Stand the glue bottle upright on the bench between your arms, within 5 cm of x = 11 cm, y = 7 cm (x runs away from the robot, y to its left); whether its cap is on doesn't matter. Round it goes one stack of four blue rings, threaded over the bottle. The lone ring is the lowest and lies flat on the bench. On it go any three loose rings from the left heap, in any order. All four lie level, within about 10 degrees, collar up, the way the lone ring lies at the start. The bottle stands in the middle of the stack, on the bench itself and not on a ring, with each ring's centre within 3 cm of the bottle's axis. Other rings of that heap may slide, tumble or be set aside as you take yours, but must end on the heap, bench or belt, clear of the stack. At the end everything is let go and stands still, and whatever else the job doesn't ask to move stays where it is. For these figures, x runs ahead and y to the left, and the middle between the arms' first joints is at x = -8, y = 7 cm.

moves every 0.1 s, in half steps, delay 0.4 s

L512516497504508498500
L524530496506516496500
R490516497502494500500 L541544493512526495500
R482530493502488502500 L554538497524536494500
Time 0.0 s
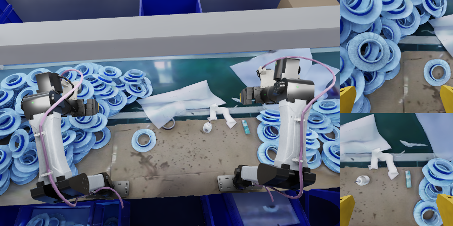C561 R586661356498587549600501504093 L408663344499589545600498506093

R471548490506480502500 L564536502530544494500
R458546491514474503500 L566534508533546492500
R452544495518468503500 L565532512535546492500
R450542499520466505500 L565534514535546492500
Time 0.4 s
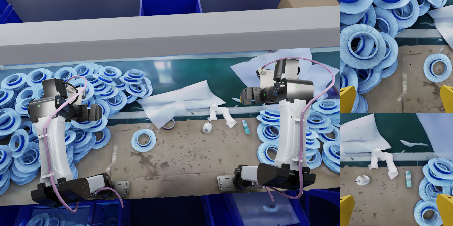C561 R585663355497588547600501504093 L410672342503591542600496501093

R452544503522466505500 L567534512535548492500
R450546503520466505500 L567532512535548492500
R448546503522466505500 L567532512535548490500
R448542505522466507500 L567532510535548490500
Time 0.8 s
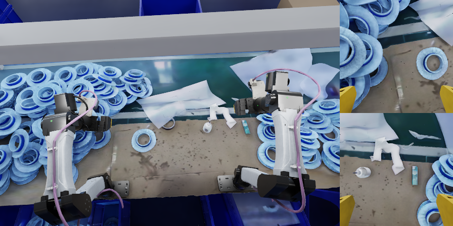C561 R581675351492589546599502514093 L419682339516587547598492483093

R450544505522466507500 L569532510535548490500
R450542505522464507500 L570530508537548490500
R448544503522464507500 L570530508537548490500
R446544501522464507500 L568528508537548488500
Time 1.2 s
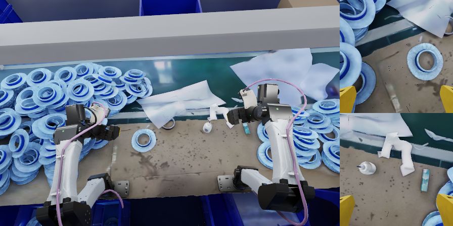C561 R574686349484587547596503528093 L427693337529582550592490463093

R446544501522464507500 L570528508537548488500
R448540503522466507500 L568526508537546488500
R461520508520474507500 L554508509533536490500
R463514510518476507500 L545502511531532490500
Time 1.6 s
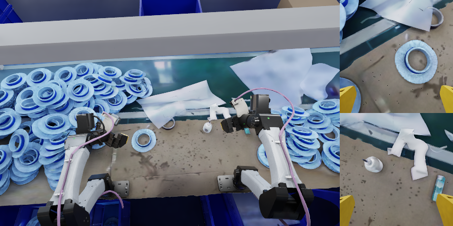C561 R568697347475585547591504541093 L436704336542576549583489445093

R467510510518478507500 L541500513527528490500
R466516504516478507500 L542508507523528491500
R468516500514480507500 L540508505519526491500
R474502502514484507500 L532496506518522493500
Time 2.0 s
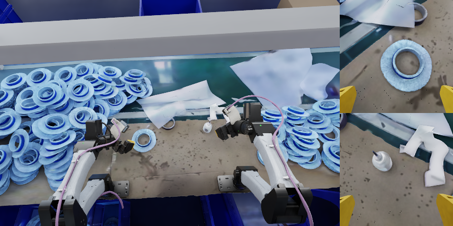C561 R563706345468583546585504553093 L444712334553570547572492431093

R476498504514486507500 L528494506516520493500
R478496505512486507500 L526494504516518493500
R476502500510486507500 L526500500514518493500
R478504501510486507500 L528502498512518493500
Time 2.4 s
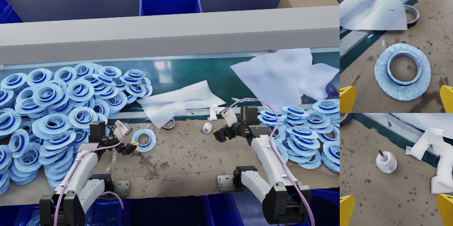C561 R560710345464581545581503559093 L448716335559566546565495424093

R478506499508486507500 L528500498512518493500
R478504499508488505500 L526498500512518493500
R480498501508490505500 L522494499510516493500
R482496501508490505500 L518490501510512493500
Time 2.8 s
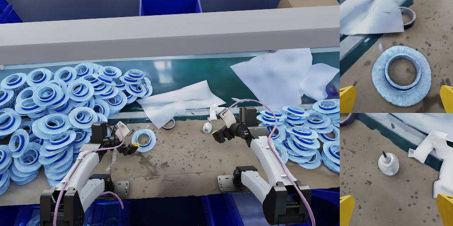C561 R559712345461580546579502562093 L449718335562564545561497421093

R488494503508494505500 L516488499510512495500
R488494501506494504500 L516490499508510495500
R488494501506494504500 L514488499506510494500
R488494499506494504500 L514488497506510494500
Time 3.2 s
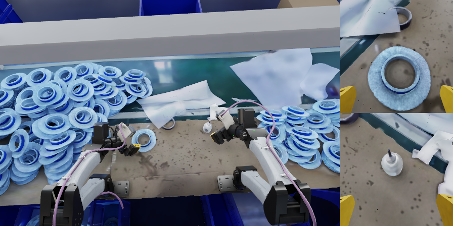C561 R557713344460579546577502564093 L451719335564563544558498419093

R490494499504494504500 L512492497506508496500
R492494499504496504500 L508494499504506496500
R494496502 L504496500
hold
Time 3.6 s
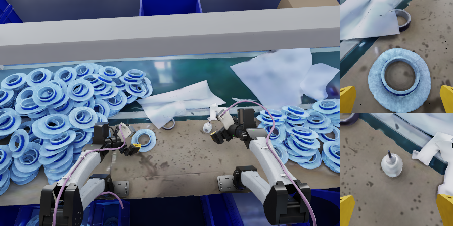C561 R557713345459579546576502564093 L452719335565561544557499418093

hold
hold
hold
L502516504
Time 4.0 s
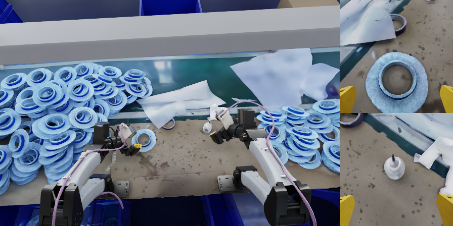C561 R556712345457577547575502566093 L453718335568559543554499416093

L505532508
L509552511498496502500
L513560515
R493516508 L509550521504494502500
R485530515 L502538526508492503500
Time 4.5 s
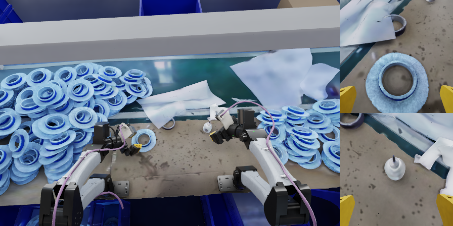C561 R555712345457577547575502566093 L453719335568559543554499416093

R476548527498500500491 L498528528510490501500
R475558539498504500491 L496528524508492501500
R477556549502508498489 L503522522506492502500
R481550553506512498494 L510516525506492502500
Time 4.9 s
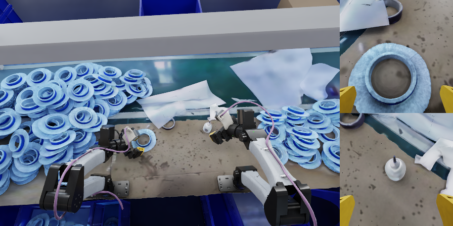C561 R554713345456577547574502567093 L456729334569561539552496415093

R487536553508512497493 L518506527506492502500
R491528552508514497495 L520504527502490502500
R493524546508512497493 L518502529500490502500
R495524540506512498495 L518500533500488500500
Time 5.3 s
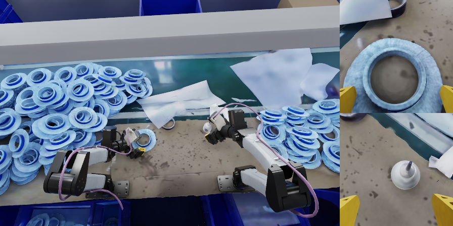C561 R549723347453578541571505570080 L456734336569560540552498415093

R502518530504512498500 L510496533502488500500
R507512522502512496500 L504492530502488500500
R509506517502510496500 L498494526502488502500
R511508513500510496500 L497496522502490502500
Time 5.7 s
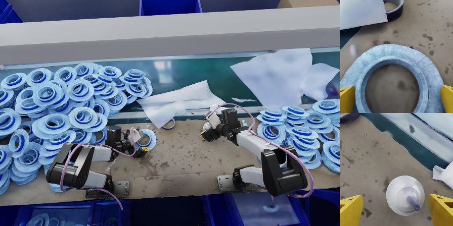C561 R545729352453577543571504570072 L461736337569560540551499414093

R513510509498510496500 L497496522502492502500
R514512507496510496500 L497496520500492502500
R512510505496508496465 L497496520500492502475
R510506505498506496465 L497496520500492502475
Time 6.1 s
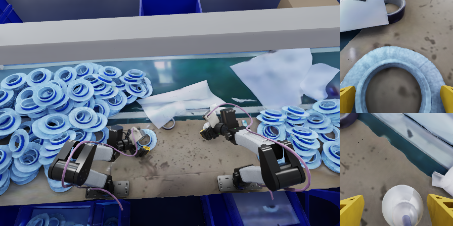C561 R544729354453576545572503570070 L462736338569560541552499415093

R506500504500504498483 L497496520500492502487
R504500502500502500494 L499496518500492502491
R502500502500502500494 L499498512500494500491
R500500502500500500494 L500500504500498500491
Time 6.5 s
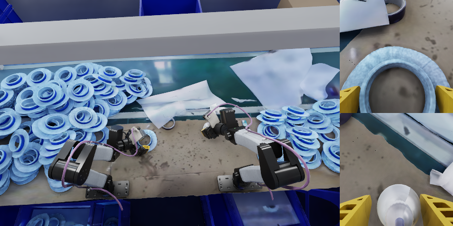C561 R545730355456577546574502568048 L462736338569560542552499415080

R500484502500500500504 L498486502
R500468502 L496468502
R500454500 L486448503
R498442502 L476436502
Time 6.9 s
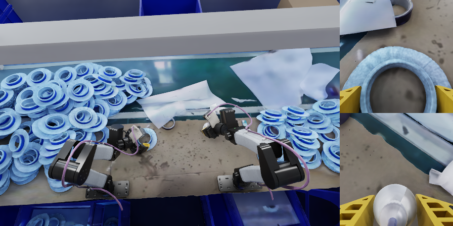C561 R545730355456577546574503567042 L461736340567560544555499416078

R496448504 L476454496
R496462502 L481478485490504501490
R498478498 L490496473488508501490
R498478500 L490494475490508501490
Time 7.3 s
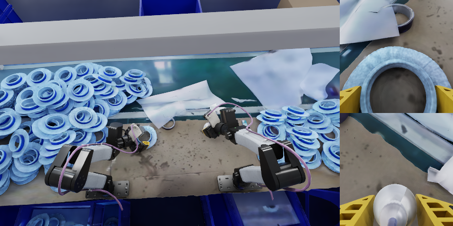C561 R546729355457578546575502566042 L461730342567558546556502417078

R496476504 L491484483496508500490
R494474506 L495480490500508498490
R494476506 L497486488500508498490
R496482504 L499492488500508498490
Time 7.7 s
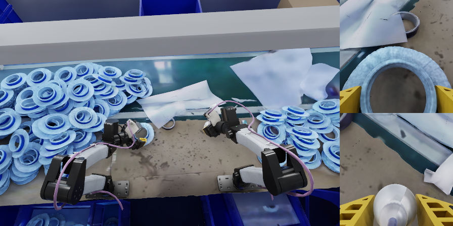C561 R546726354458578546575502566042 L458726343565560546558500418078

R498492500 L501490488500506498490
L501490490502506498490
L501488492502506498490
R496498500 L500490494502506498490
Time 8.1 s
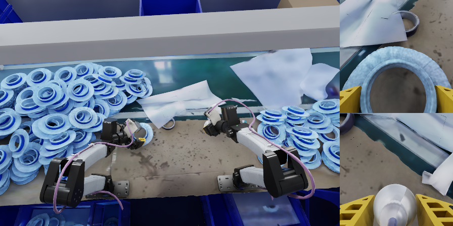C561 R546724355457577547575501566042 L457725343565561545557499418078

R496498502 L500494496
R496498502 L502498496
R496498502
hold
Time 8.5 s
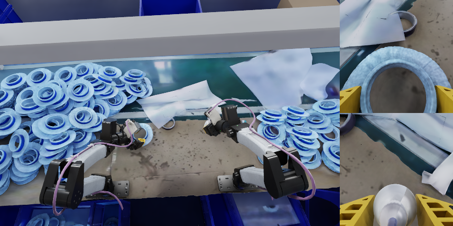C561 R546723355457578546575502566042 L457724342566561544556499417078

hold
hold
hold
hold
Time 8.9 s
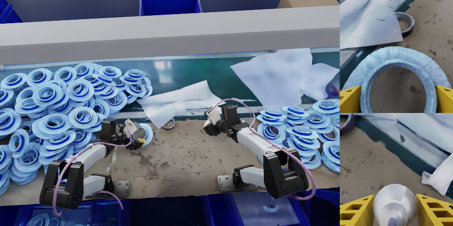C561 R546723355457578546575502566042 L457723342567560543555499416078

R482500493
R467500484
R448498473
R444498468502506496500
R446500468504510496500
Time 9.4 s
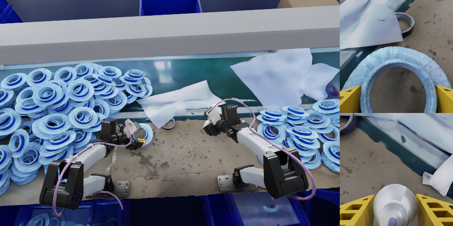C561 R545723355456577546575502567042 L457723342567560543555499416078

R450506471504514496500
R454508473504516496500
R456508475504518496500
R455508477504518494500
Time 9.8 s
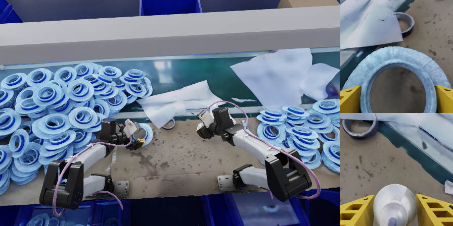C561 R534722349452577542570504571042 L457723342567560543555499416078

R453506481504520494500
R449504485506520496500
R445496490508520499500
R442494492510520499500
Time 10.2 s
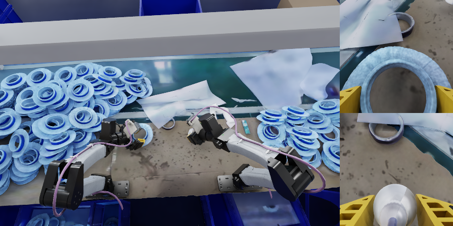C561 R522721341451578540569505573042 L457723342567560543555499416078

R440494492510518499500
R441494490510518499500
R445496490510518499500
R466498502510518499500
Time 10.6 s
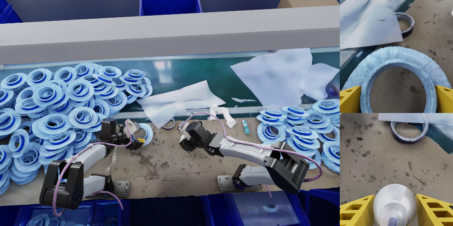C561 R512722334453579539569505572042 L457723342567560543555499416078

R476508504508518497500
R482514505508518497500
R480516503508514497500
R486520505510512497500
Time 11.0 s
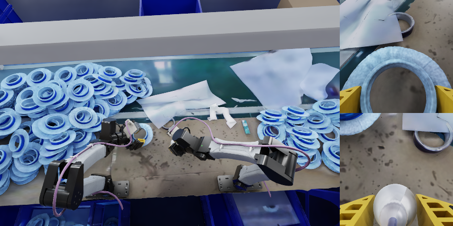C561 R500721329453579540569505572042 L457723342567560543555499416078

R491520513510512499500
R493520516512512499500
R497514516512510501500
R499514516512510501500
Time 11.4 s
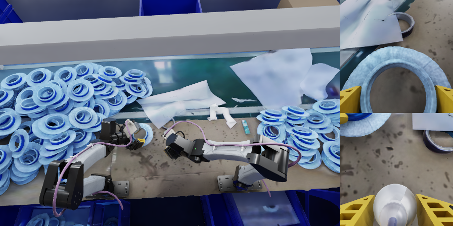C561 R496723326455579540571505570042 L457723342567560543555499416078

R503518518510510501500
R507526516510510497500
R511532515510508495500
R515528513510508495500
